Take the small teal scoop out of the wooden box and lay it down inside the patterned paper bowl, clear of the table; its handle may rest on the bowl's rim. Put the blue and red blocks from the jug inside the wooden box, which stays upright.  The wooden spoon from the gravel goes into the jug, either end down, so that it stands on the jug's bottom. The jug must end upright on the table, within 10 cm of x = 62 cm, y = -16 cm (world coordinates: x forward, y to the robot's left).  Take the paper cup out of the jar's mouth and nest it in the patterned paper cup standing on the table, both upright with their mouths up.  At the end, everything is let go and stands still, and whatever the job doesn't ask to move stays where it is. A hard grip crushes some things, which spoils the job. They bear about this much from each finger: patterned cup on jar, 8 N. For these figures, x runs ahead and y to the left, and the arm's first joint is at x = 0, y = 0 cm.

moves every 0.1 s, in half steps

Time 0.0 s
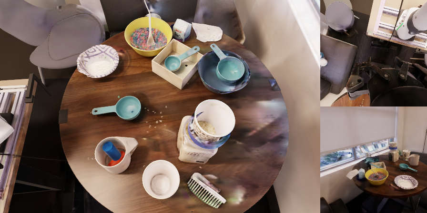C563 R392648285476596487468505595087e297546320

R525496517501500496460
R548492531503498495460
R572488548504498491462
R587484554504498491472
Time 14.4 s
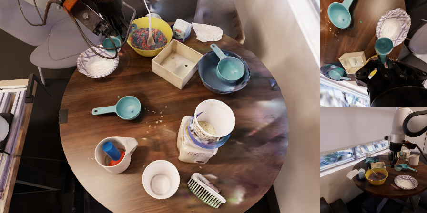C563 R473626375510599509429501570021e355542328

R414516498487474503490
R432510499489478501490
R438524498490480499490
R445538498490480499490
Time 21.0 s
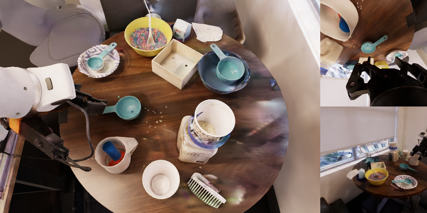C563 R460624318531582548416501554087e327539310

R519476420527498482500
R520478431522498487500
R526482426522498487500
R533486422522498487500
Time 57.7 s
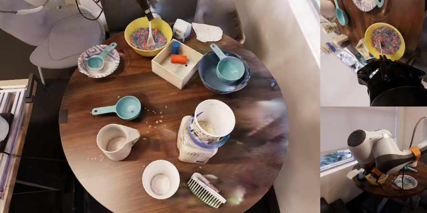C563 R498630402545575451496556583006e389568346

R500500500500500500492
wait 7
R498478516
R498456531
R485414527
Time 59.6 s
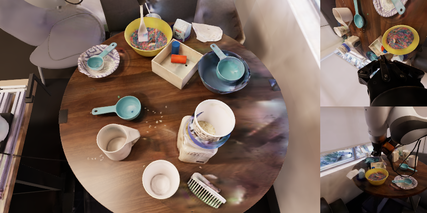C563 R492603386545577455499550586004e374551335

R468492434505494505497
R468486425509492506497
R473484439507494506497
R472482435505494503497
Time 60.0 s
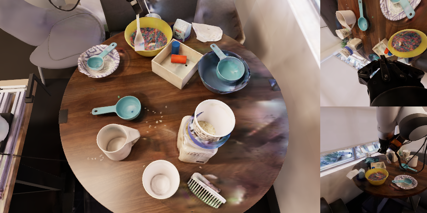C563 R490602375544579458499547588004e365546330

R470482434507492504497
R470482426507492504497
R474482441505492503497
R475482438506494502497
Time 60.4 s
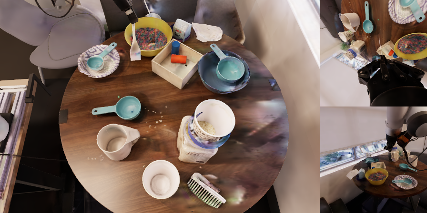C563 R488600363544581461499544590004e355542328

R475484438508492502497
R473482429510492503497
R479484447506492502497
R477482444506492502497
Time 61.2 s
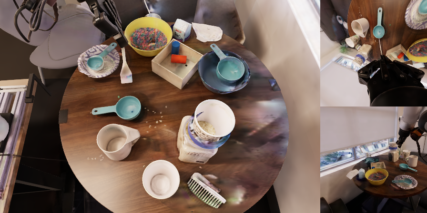C563 R483597340543584467500537593004e339539329

R484490450508490502497
R483492440510490503497
R489492456506490502497
R489492454506490502497
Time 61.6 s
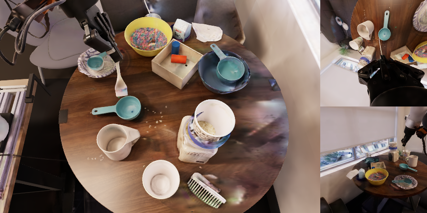C563 R480596327543585470500533594004e334538328

R489494454508488502497
R488494443508488502497
R492494459506488502497
R493496457506488502497
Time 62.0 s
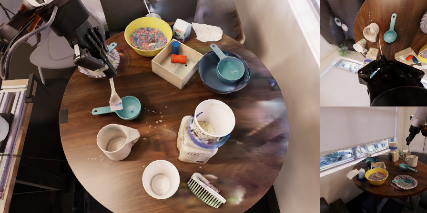C563 R478596315543586474500529596004e330538327

R493498457508488502497
R493498448508488502497
R498498462506488502497
R500498467506488502497
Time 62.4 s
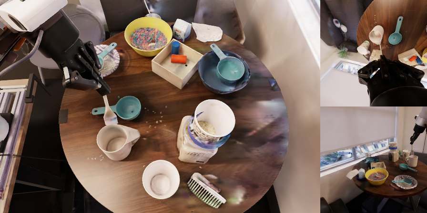C563 R476596305543587477500525597004e328538326

R502498478504488501497
R503498480504488501497
R504498485504488501497
R506498491504488501497
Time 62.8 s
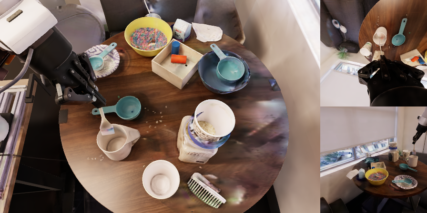C563 R474597297543588480500522597004e327538325

R508498502502488501497
R511496507500488500497
R510496509499488502497
R511496507501488502497
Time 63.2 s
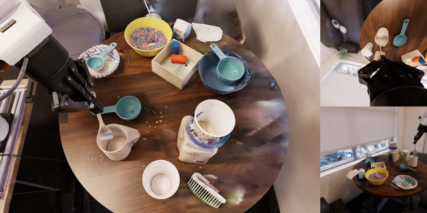C563 R473597294543588481500521598004e327538325

R511496505501488502497
R512498503501488502497
R513498507499488502497
R513498514499488502497
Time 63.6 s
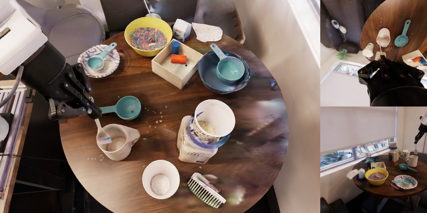C563 R473597292543588481500521598004e327538324

R515498521499488502497
R515496523500488500497
R517496523500488500497
R515496523499488502497
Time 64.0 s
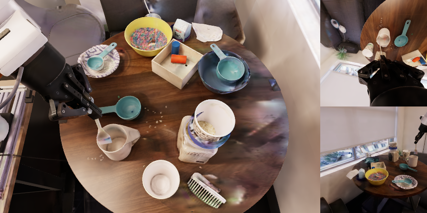C563 R473597292543588482498520598003e327538324

R513496520499492502497
R512496516
R512496509
R510496503
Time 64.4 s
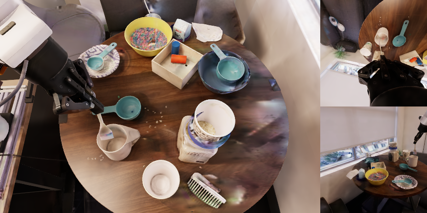C563 R474597295544588483495521598003e327538325

R509498496
R505500495
R503502497
hold
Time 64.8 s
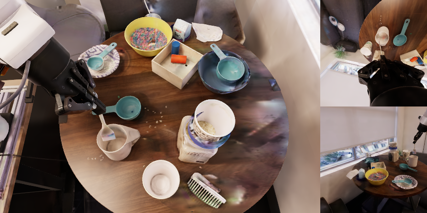C563 R475597294544588483495521598003e328538325

hold
hold
hold
hold
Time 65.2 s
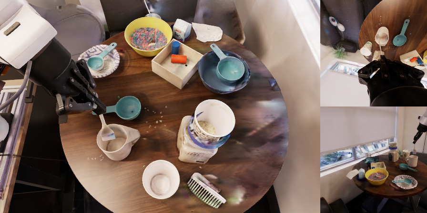C563 R475597294543589483495521598003e329538324

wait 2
R496526499
R494554498
R494582498
R497600497
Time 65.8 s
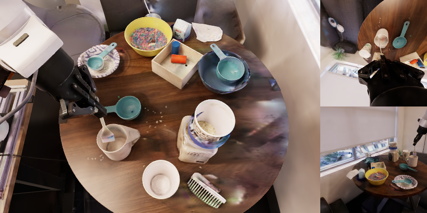C563 R474603294541590484494520598003e329538324

R499596498
R499588498
R499574498497502495497
R499560498498502493497
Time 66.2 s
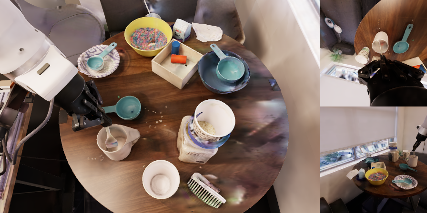C563 R474616294541590485493519598003e332538323

R499550498496502493497
R499542498495502495497
R499528498495502495497
R499524498497502495497
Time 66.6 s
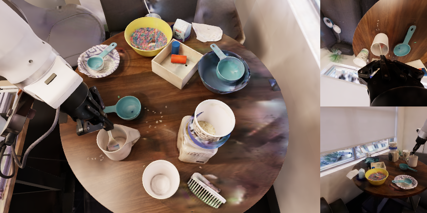C563 R474621294541590485493519598003e333538323

R499522498497502495497
R499524498497504495497
R501526498497504495497
R501528498495502495497
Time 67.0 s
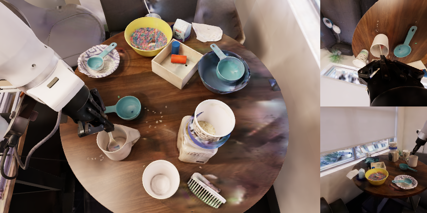C563 R474623294541590485493519598003e334538323

R501524498495502495497
R498518499497502495497
R498512499497502495497
R498508499497502495497
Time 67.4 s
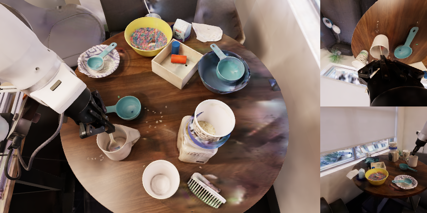C563 R474625294541590485493519598003e335538322

R500506500497502495497
R500506500497502495497
R498506499
R498504499
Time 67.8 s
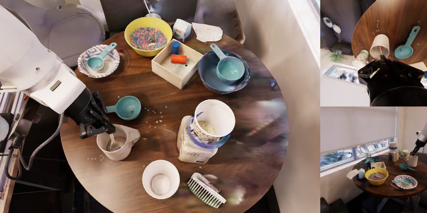C563 R474626294543589484494520598003e335538322

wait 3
R498496501
R498498501
R498498501
R498498501
hold
hold
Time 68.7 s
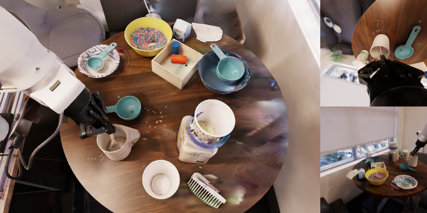C563 R474626294543589484495521598003e334538322

hold
hold
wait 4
R500498500500500500540
R500498500500500500540
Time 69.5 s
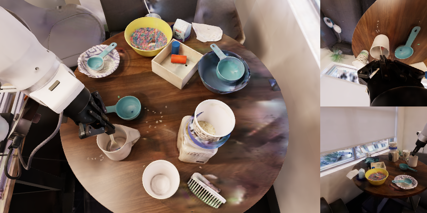C563 R474626294543589484495521598011e334538323

R493472502500500500540
R488448505500500500540
R510418503503498495540
R535396501509496488540
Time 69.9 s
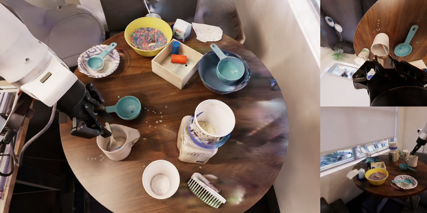C563 R474619294546587483496521598047e331538323

R563406496515492483540
R583428491517488484536
R594450488517486484527
R582474488511488489518
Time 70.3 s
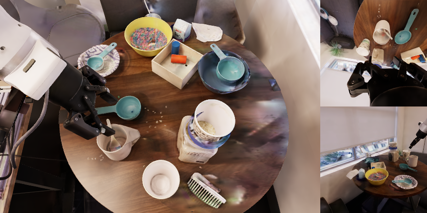C563 R481606294554583490495515599083e331538322

R592480489512488487508
R601478487512488485500
R613468486513486481500
R592476487510488486500
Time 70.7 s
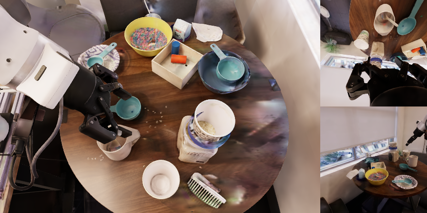C563 R491602293561579497492510599087e338538319

R597476486508488484500
R601472485509488482500
R607468485511488480500
R591478485508490484500
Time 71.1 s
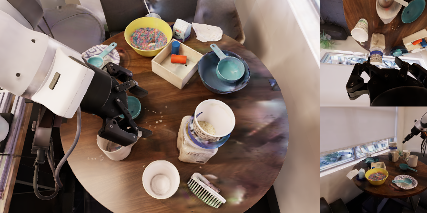C563 R501597292567574504489505599087e345539317

R585480483506492485500
R580484486506492487500
R575484489506492487500
R570486487506492487500
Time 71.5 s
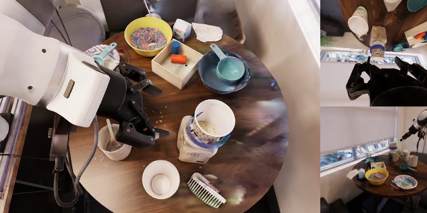C563 R509594291571570508487502599087e350540316

R563490488503492488500
R551496489502494492500
R546498489500494494500
R544498489500494494500
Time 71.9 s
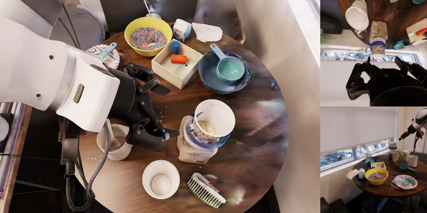C563 R513592290573568510486501599087e354541315

R544496489502494492500
R544496489502494492500
R544498489502494492500
R540502490502496494500
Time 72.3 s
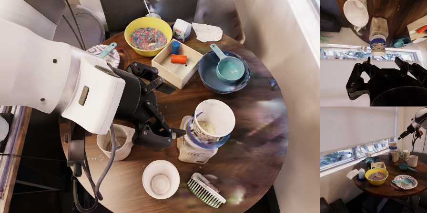C563 R515591290575566512485499599087e355542315

R534504488499496496500
R530506489
R525506490
R525506490
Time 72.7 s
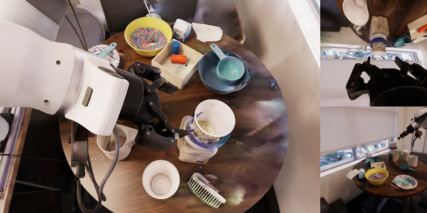C563 R516591290575565512485499599087e357542314

R523506490
R521506491
R517506492
R511502497
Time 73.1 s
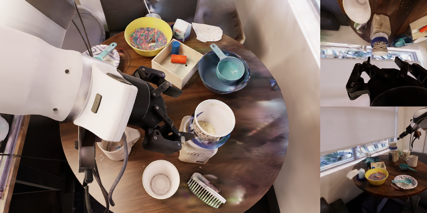C563 R519592289575565513483500599087e359543314

R504498499
R499496502
R495496503
R495498503
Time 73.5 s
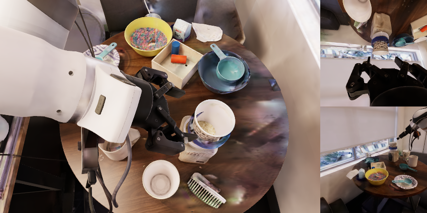C563 R520591289576564513483500599087e360543314

R495500503
R495500503
R495500503
R493500502
R494500500
R494500500
R494500500
R494500500
R494500500
R494502500
R495504503
R495504503
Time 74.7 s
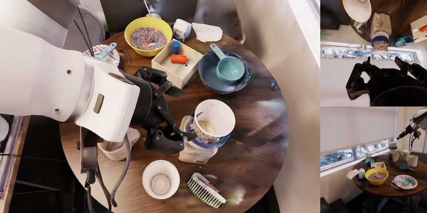C563 R520591289576564513483500599087e360543314

R498502501
hold
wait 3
R512520503
R523540506
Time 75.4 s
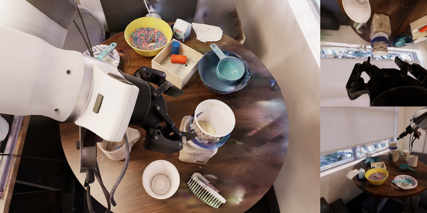C563 R519592289575565513483500599087e360543314

R539562508
R553572510
R558570507
R561558506
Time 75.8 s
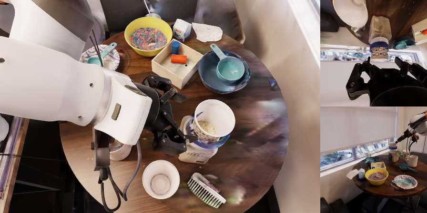C563 R523602291575565512484499599087e364545314

R561540504
R560524501
R558516501
R551512501
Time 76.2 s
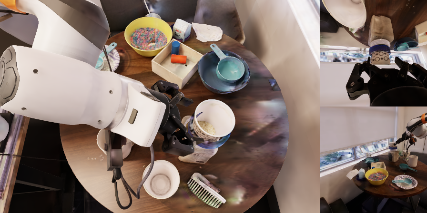C563 R527607292574566512484500599087e369547313

R548510500
R546510500
R546510500
R546512500
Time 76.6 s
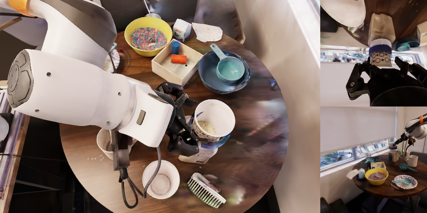C563 R529609292575566512484500599087e371549313

R543510501
R539508500
R533504499
R530500497
